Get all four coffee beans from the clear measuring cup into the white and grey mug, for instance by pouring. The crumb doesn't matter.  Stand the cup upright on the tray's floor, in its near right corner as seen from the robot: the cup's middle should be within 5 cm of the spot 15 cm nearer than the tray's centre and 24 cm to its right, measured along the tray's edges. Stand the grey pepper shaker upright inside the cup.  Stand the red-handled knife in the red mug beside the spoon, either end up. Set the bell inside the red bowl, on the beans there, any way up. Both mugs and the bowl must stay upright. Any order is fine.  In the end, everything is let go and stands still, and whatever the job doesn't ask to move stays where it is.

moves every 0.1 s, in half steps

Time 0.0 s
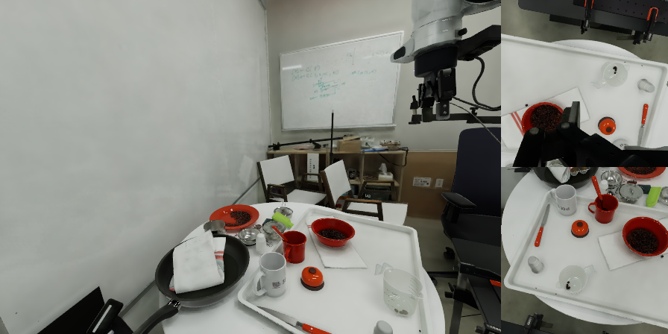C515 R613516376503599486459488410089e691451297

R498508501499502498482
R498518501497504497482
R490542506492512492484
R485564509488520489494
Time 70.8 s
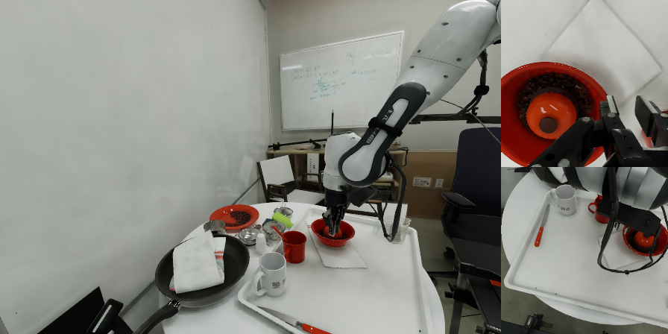C515 R567609407497600501424498435026e629462349

R480500433507490504500
R478500431507490504500
R476498430509490506500
R473498421509488506500
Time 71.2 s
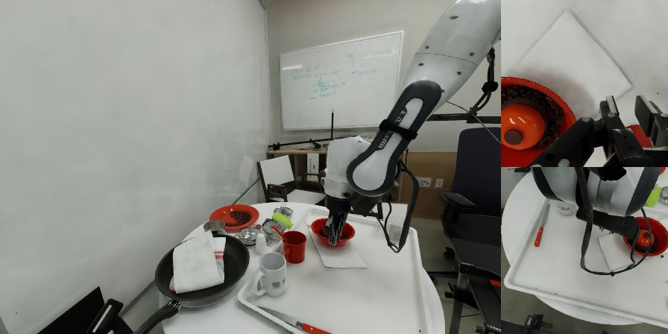C515 R563610396496600502428498430026e628461345

R478498433509490506500
R476498430507490506500
R475498428509490506500
R471498420509490506500
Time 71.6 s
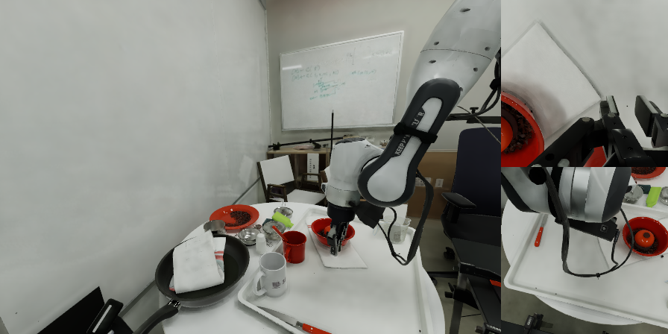C515 R560610384494600504432498426026e626459341

R475498434507492506500
R476498432507490506500
R474498432507490506500
R470498422508488508500
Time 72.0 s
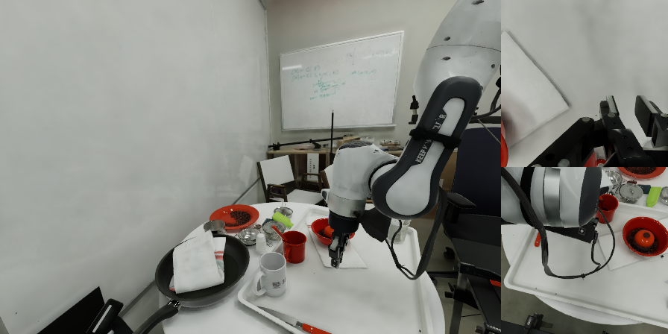C515 R555611372492600505437499423026e625459337

R477498436506490508500
R475498434506490508500
R475498434507490506500
R471500427509490506500
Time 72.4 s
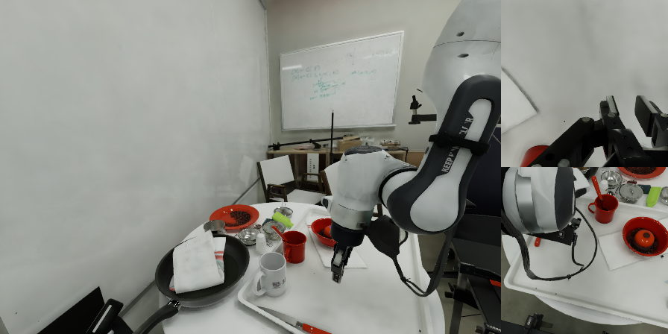C515 R551611361490599506441499419026e623458333

R476500440507492506500
R473506437506490508500
R472512441506490508500
R470518441506488508500
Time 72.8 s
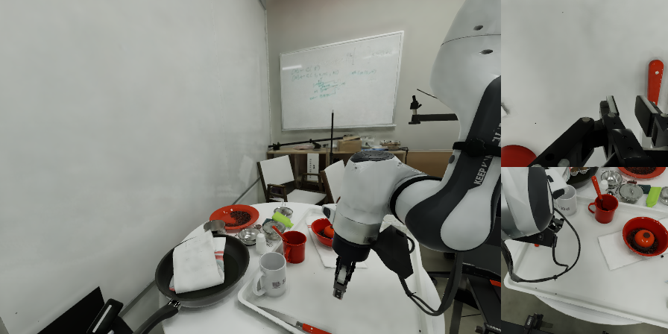C515 R548612350488599507446499416026e620458328

R472522449504490507500
R473528458504492507500
R476532471505494505500
R478532480505494505500
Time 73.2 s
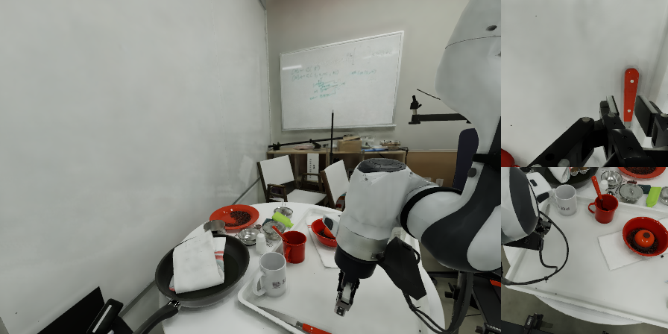C515 R545614342487599508449500414026e617460324

R477530484505494505500
R476526488503496505500
R475524492503496505500
R474524496503496505500
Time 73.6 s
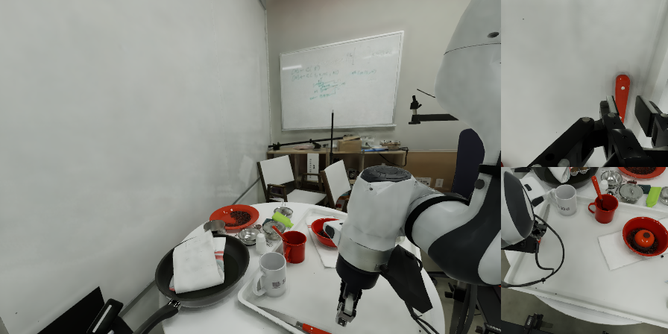C515 R545616339486599508451500413026e614461322

R474524496503496505500
R474526496503496505500
R476522498503498505500
R479518501503498505500
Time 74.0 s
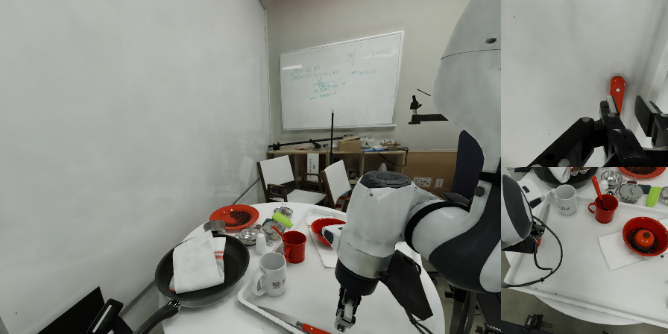C515 R544618338486599508452500412026e613463322

R481514503503498505500
R482512506503498505500
R484510506503500505500
R484510506
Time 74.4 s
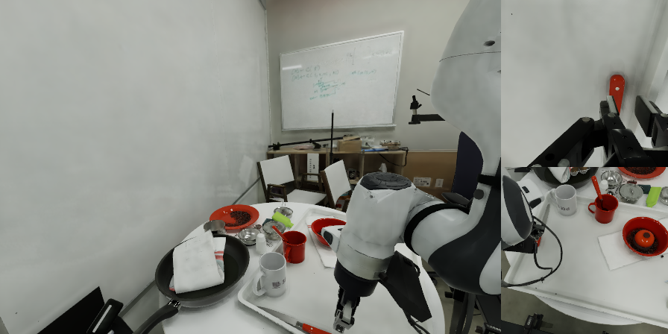C515 R543619338485599508452500412026e612463321

R486510505
R491508502
R494506500
hold
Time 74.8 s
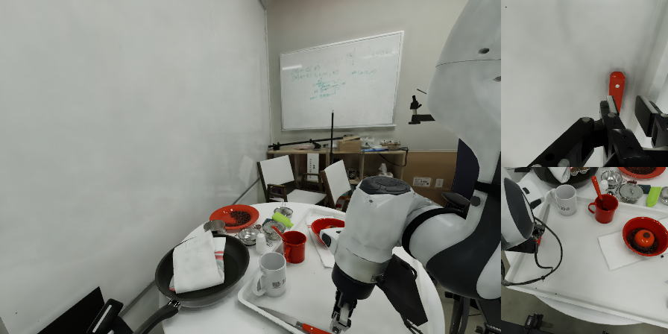C515 R541620338484598509452500412026e610465321

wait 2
R502496500
R502496500
R502496500
R502496500
R502496500
R502496500
R502496500
R504504501
R503510503
R501520504
R499532504
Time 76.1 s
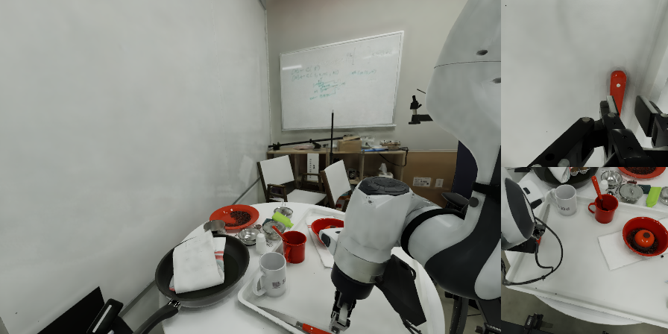C515 R541620338484598509452500412026e610465321

R497542503
R493550504
R491552504
R488550505
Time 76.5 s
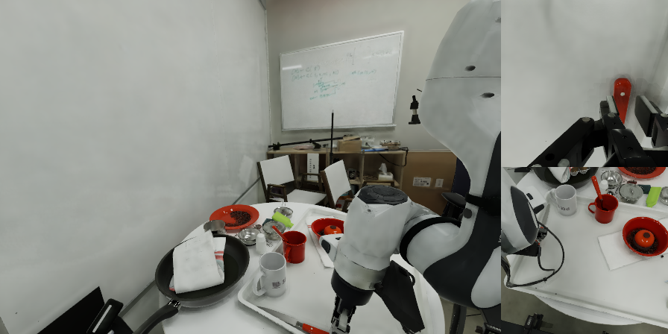C515 R541625339484598509452500412026e606468321

R488544505
R487540503
R489530501
R491522502
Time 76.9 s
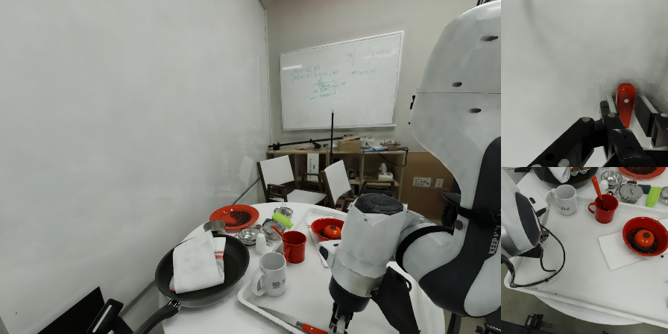C515 R540629339484598509452500412026e603472322

R494516500
R494512500
R496510501500500500475
R496510501500500500475
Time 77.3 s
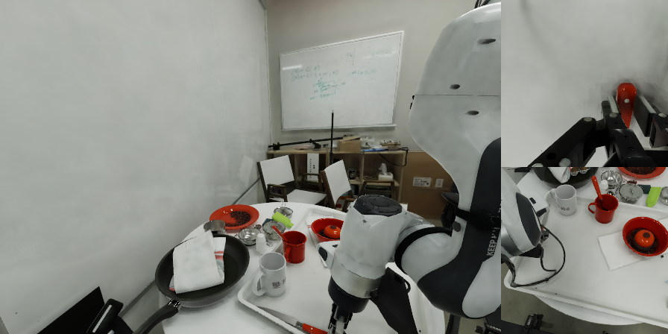C515 R540630339484598509452500412023e603472322

R496510499500500500477
R500512500500500500488
R502512499
R502512499
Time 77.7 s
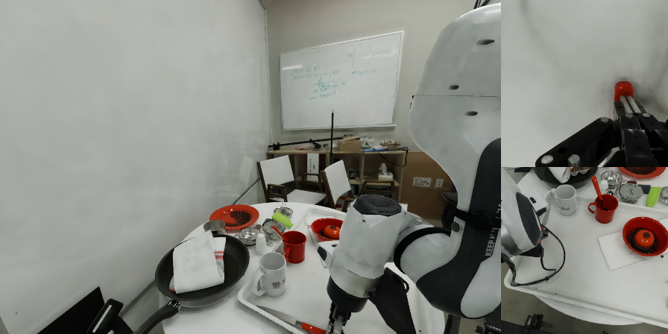C515 R539630340483598509453500412001e602472322

R502512499
R502514499
R504510499
R505508497
R511504497
R519500497
R536496495
R553492493
R568466484495506495500
R578438476492510492500
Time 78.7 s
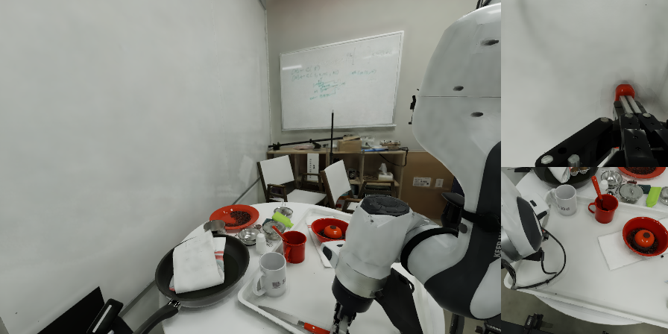C515 R543629339482598509452499412001e604471322

R558394465485520488500
R531352458479526486500
R508320461477530486500
R510350478484522490500
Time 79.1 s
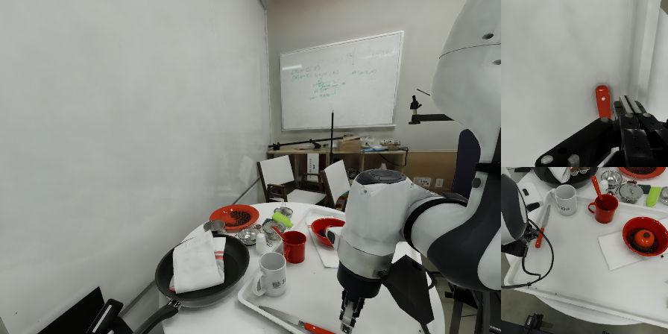C515 R544615333489599501439494421001e616461325

R511352480485518488500
R511358482479522484500
R502350484473528483500
R491348502471530484500
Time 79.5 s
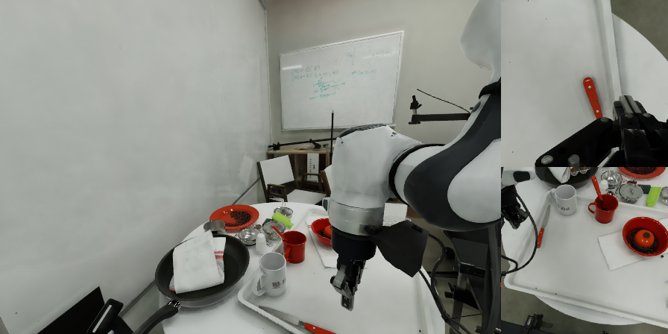C515 R543595331496600491427491432001e630452323

R487354519469532484500
R489378543467532483500
R489398559465534483500
R490426572467532483500
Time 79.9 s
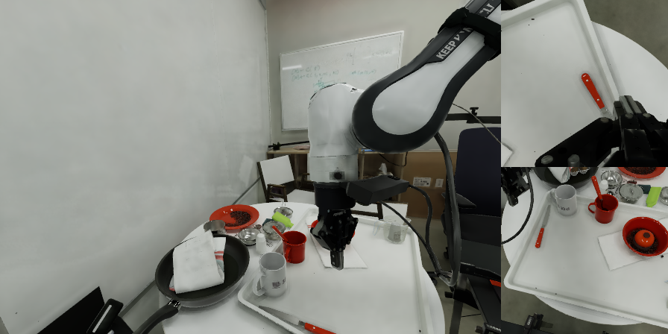C515 R540580336500598479416489447001e635450322

R488444580469532486500
R487462567472526487500
R484470564472526487500
R479470565472526487500
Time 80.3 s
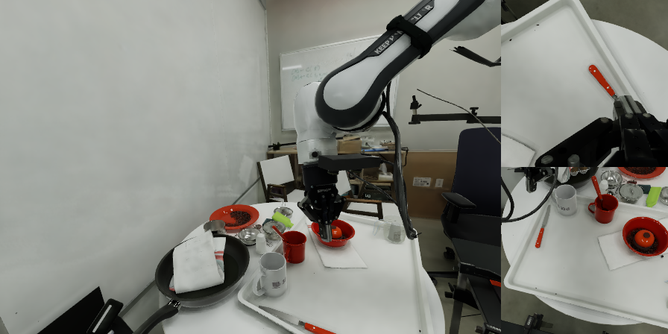C515 R539573350502595468408489462001e633452328

R478468564472526489500
R478468571472526489500
R478470577472526489500
R478470573472526489500
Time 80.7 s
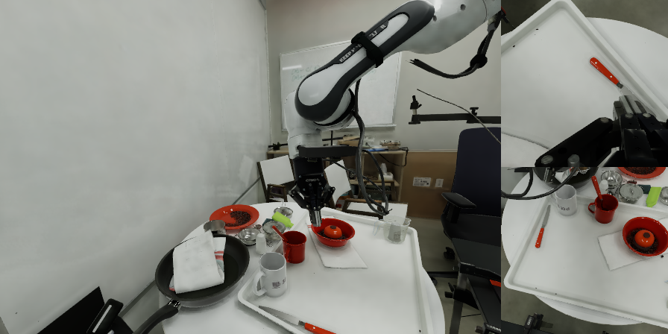C515 R538571362503591458403492476001e628456336

R478476573471526491500
R477482566473524491500
R479486559475522492500
R481484543479516495500
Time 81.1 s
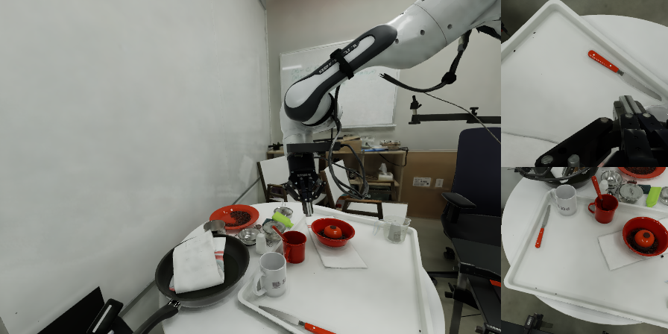C515 R536572375502586448400497491001e623463346

R481484532481514495500
R483482525482512498500
R487480519484510498500
R490478516485508500500
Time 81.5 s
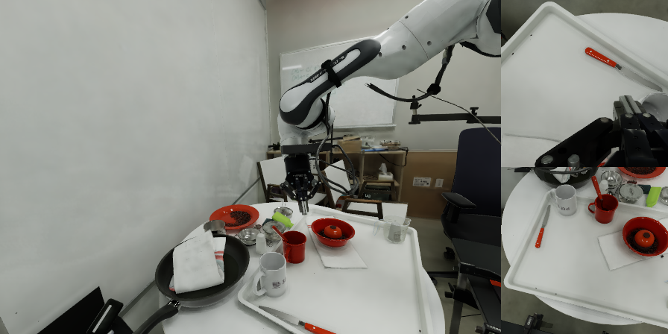C515 R535573381501583444400500498001e621468351

R491478512487508501500
R492476508487506501500
R492476508487506501500
R494476509487506501500
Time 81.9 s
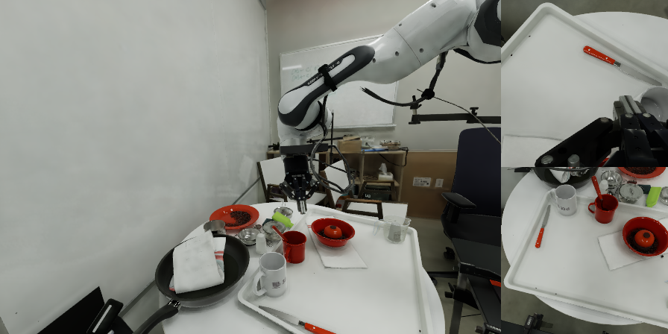C515 R535574383500582442400501500001e620471353

R494476507487506501500
R495474503489504501500
R494474499491502502500
R493472494491500504500
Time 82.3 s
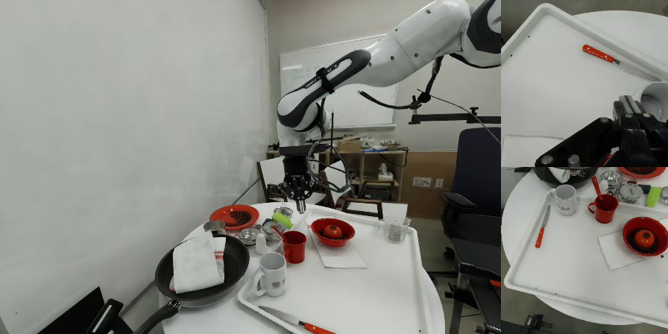C515 R534575385500581441400502503001e619472355

R494470490491500504500
R496470491493500504500
R496470491493500504500
R498474493493500502500
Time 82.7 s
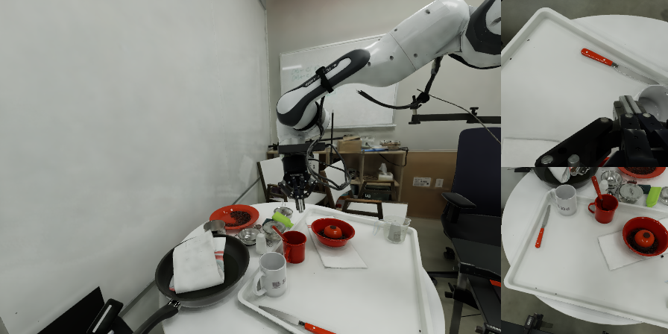C515 R534573385499579439400501503001e619473355

R501480494
R501488496
R501494496
R501498496
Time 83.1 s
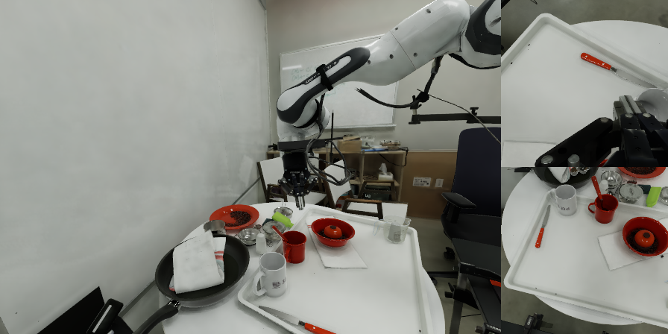C515 R534571384499578438400501503001e619473355

R501498496
hold
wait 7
R502502499
R502502499
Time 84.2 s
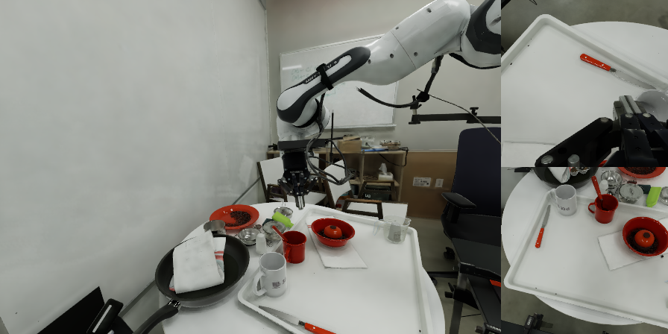C515 R533571384499578438400501503001e619473355

R503506495504498501530
R504510491505496503530
R504522483511488507527
R506534475516480510518
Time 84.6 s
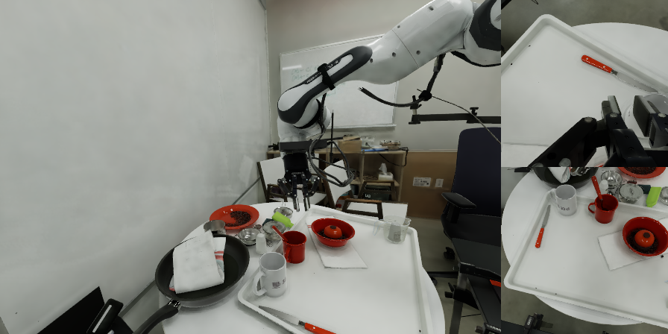C515 R534572382499579438400499500027e620471354

R510550461526472513508
R513560450531464516500
R515566440535460517500
R518566437536456519500
